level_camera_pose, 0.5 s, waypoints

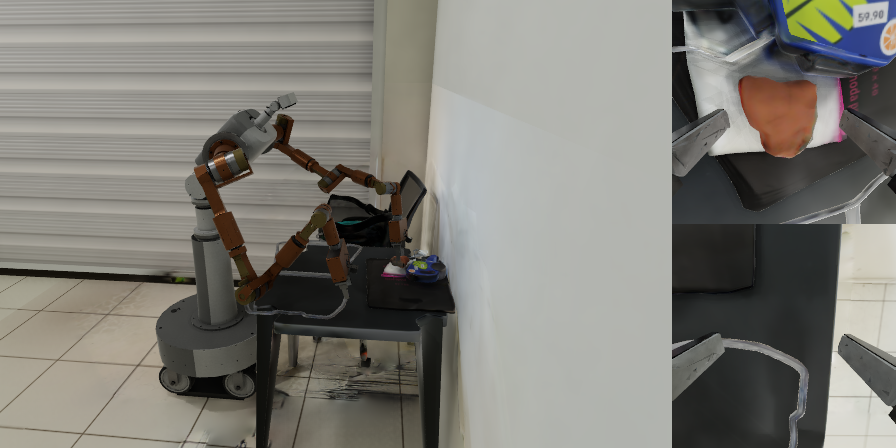R 39 710 1316, 27 96 -2, -11 1 -99, 84. L 268 747 1668, 9 96 -28, -34 -23 -91, 84. Camera 809, 0 34 94, 100 0 0
R510677579527596498489501401084 L567687667509596472466477409084

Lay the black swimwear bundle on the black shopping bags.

L567676668509596473466477409084
